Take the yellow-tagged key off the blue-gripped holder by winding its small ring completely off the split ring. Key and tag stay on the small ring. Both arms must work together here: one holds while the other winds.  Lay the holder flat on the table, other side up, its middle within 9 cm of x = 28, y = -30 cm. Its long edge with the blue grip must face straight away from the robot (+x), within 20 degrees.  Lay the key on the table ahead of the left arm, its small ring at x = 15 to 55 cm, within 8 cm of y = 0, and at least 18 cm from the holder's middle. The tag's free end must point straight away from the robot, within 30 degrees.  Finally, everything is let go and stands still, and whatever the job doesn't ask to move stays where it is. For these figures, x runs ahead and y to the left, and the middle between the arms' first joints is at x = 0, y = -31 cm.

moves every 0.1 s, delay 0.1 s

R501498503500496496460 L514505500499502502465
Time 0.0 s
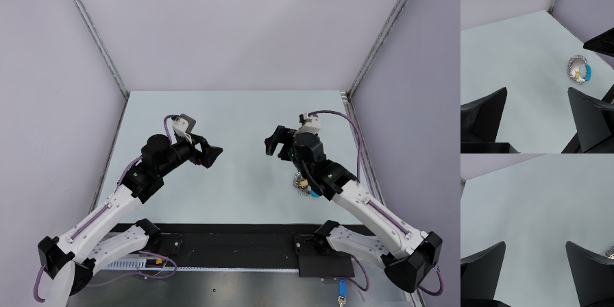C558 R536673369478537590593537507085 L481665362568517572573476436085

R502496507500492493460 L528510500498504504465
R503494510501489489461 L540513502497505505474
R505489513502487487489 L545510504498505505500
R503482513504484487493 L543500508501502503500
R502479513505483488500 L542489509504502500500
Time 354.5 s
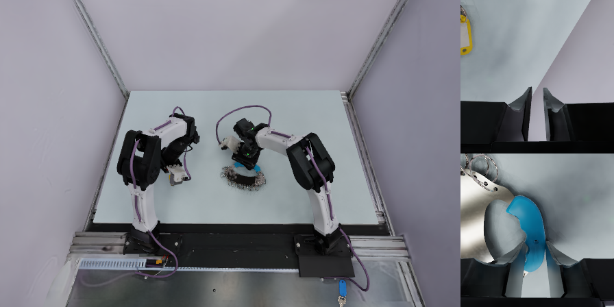C558 R514739380477597509534500594027 L418716368439573469442432454014

R501502498 L501499502
R501502498
R501502498
R501502498
R501502498
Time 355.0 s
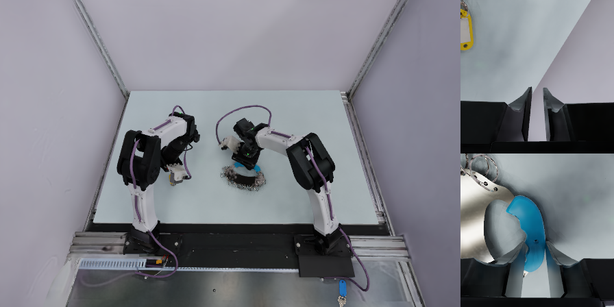C558 R514739380477597509534500594027 L419716369439573470442433453014

R501502498
R500502498
R500502497
R500502497
R501502498
R501502498
R501502498
R500502497
R500502498499496500490
R499502499499491500490
R499502499499487499490
R497501499499484500490
R497501500499482500490
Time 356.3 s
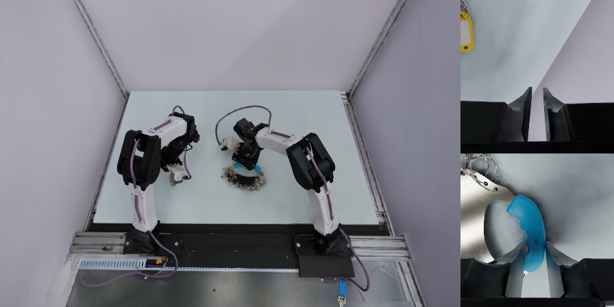C558 R514739380477597508531500595027 L419716369439573469442433454014

R496501501499481500490
R495501501499480500490
R494501502499480500490
R494501503499484501518
R494501503499488501518
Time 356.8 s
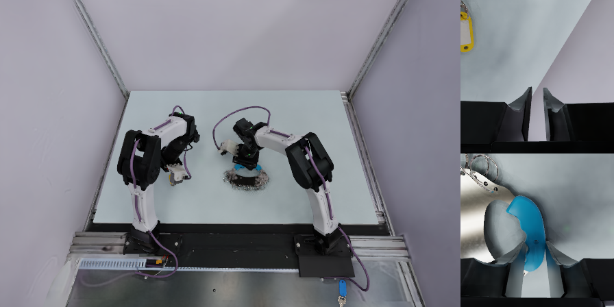C558 R514739379477597503513501599028 L419716369439573469442433454014

R494501503500492502516
R495502505501494501500
R495502505501495501500
R495502505501496501500
R496502505501496501500
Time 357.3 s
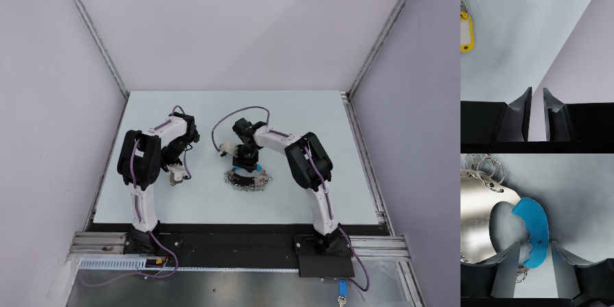C558 R514739378477597500508502600044 L419716369439573469442433454014

R496495506501496501500
R496488506501496501500
R499468507501496501500
R503448508502496502500
R510432511502496502500
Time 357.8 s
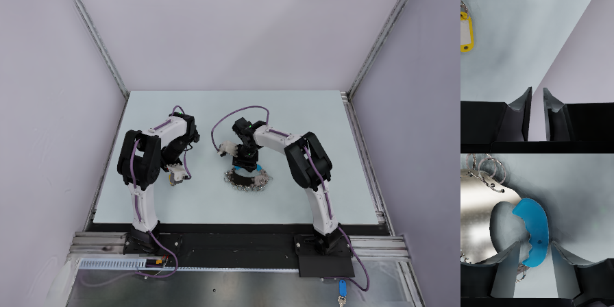C558 R514737379477597499507503600044 L419716369439573469442433454014

R519422512502497502500
R519433510503498502500
R516448505503498502500
R509464499503497502500
R504473498502497502500
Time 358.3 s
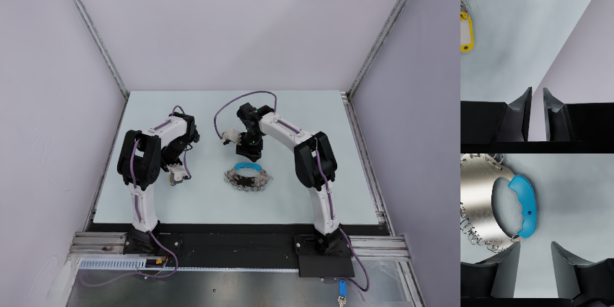C558 R517723382477597499507503600044 L419716369439573469442433454014

R502475501503497502500
R501475503504497503500
R500476504505498503500
R499479505505499503500
R499487505503500502500
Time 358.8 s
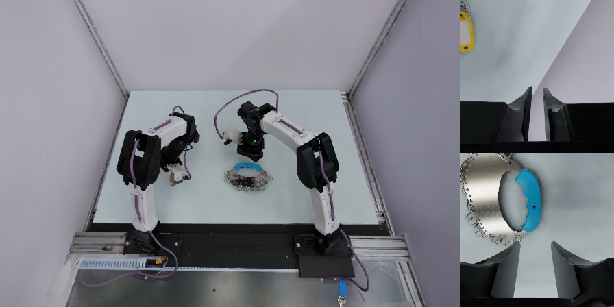C558 R518719381477597499504503600044 L419716369439573469442433454014

R500497503
R501505501
R502508499
R501508499
R501508499
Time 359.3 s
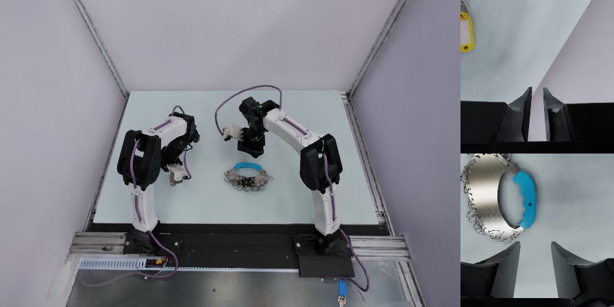C558 R518715382475597501504500600044 L419716369439573469442433454014

R501508499
R501508499
R501508498
R501507498
R501505498
R501503498
R501502499
hold
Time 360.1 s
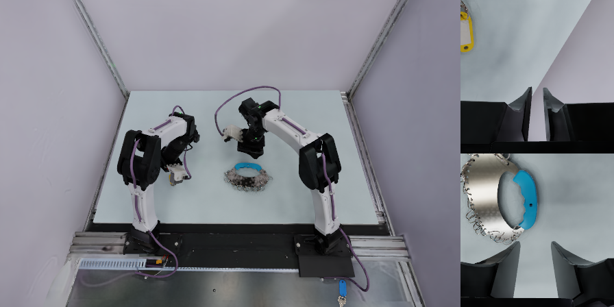C558 R518716382475597500504501600044 L419716369439573469442433454014

hold
hold
R494511498500499500500
R488521495
R484532495500498500500
R479536498502497501500
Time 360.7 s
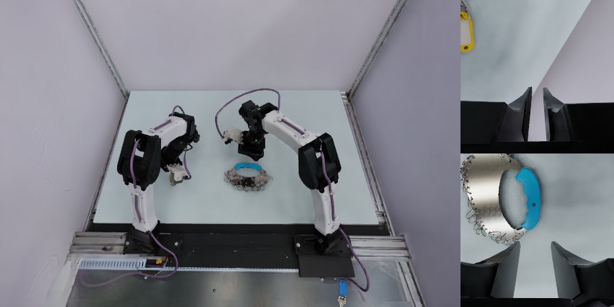C558 R519720381477597498504503600044 L419716369439573469442433454014

R478536501504497502500
R480535504505497503500
R484529507505498503500
R486524509505499503500
R487516509505499503500
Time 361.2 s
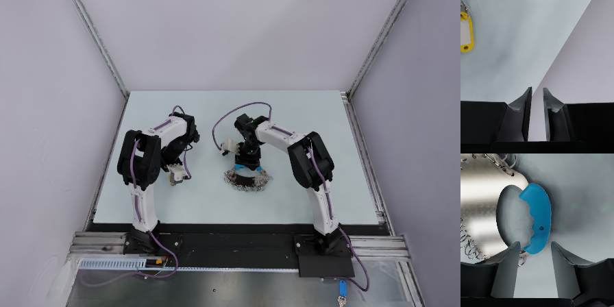C558 R516735378478598495502506600044 L419716369439573469442433454014

R489511507505499503500
R489505508505499503500
R490503509504499502500
R490502514504499502500
R489501519504499502500
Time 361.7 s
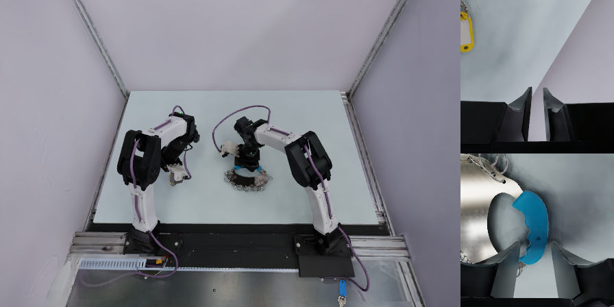C558 R516739379478597496501504600044 L419716369439573469442433454014

R488501523504499502500
R488501525503499502500
R492502525503499502500
R494502525503498501500
R496499517502498501500
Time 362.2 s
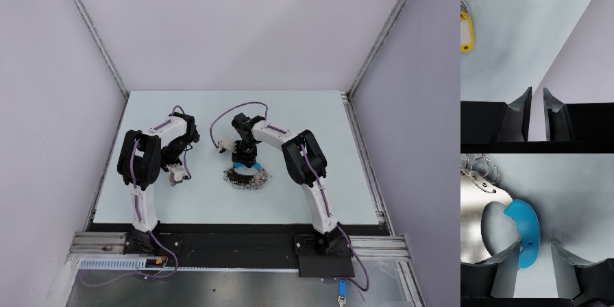C558 R513739384477597497502503600044 L419716369439573469442433454014

R497496510
R499481504
R500466502
R503455504
R505448506503499502500
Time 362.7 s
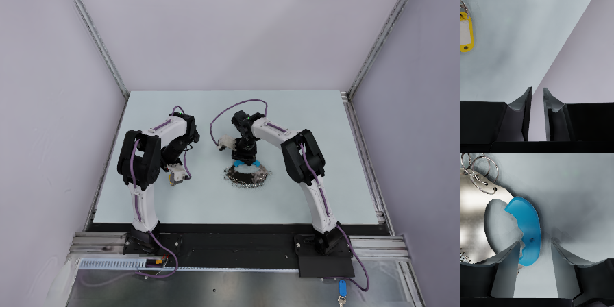C558 R513737386477597496501504600044 L419716369439573469442433454014

R508444505504499502500
R510440504504499503500
R505447504505498503500
R501458504505498503500
R499470502505498503500
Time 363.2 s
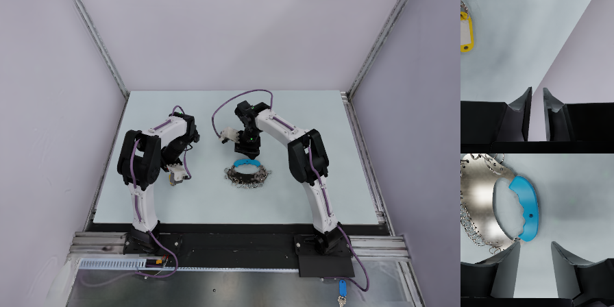C558 R516726387478597496502505600044 L419716369439573469442433454014

R498477501504498503500
R497478503505498503500
R497478503505498503500
R496479504505498503500
R496483504504499503500
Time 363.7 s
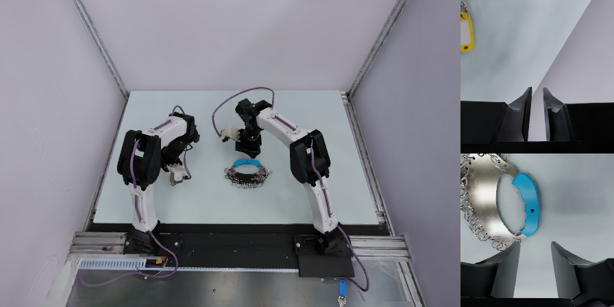C558 R516722387478597496501504600044 L419716369439573469442433454014

R496490503503499502500
R498498501
R499503500
R499504500
R499504500
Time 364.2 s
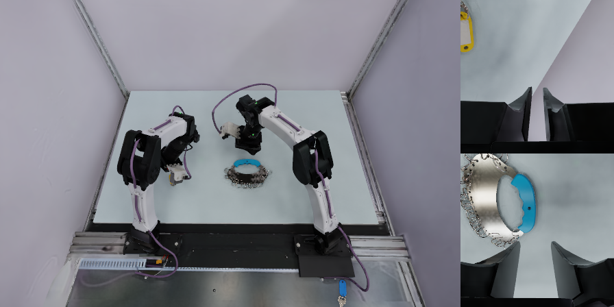C558 R516718388475597500500500600044 L419716369439573469442433454014

R499504500
R499504499
R500503499
R500503499
R500503499
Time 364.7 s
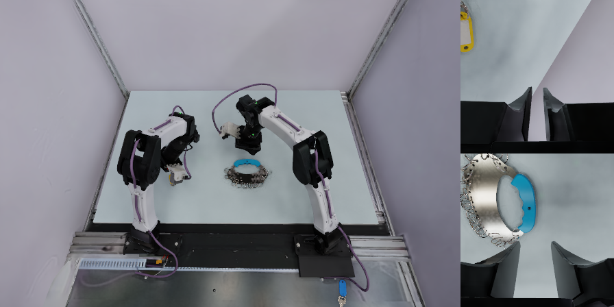C558 R516718388475597500500500600044 L419716369439573469442433454014

R500503499
R500503499
R500503499
R500503499
R500503499
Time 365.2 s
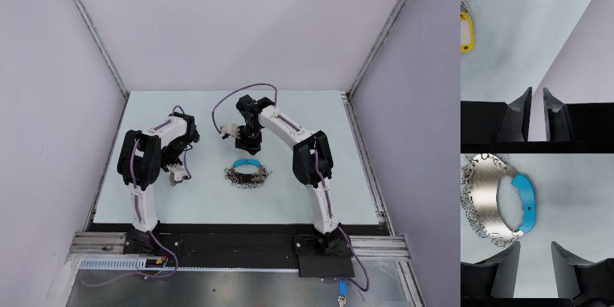C558 R516718388475597500500500600044 L419716369439573469442433454014

R500503499
R500503499
R500503499
R500503499
R501503499
R501503499
done
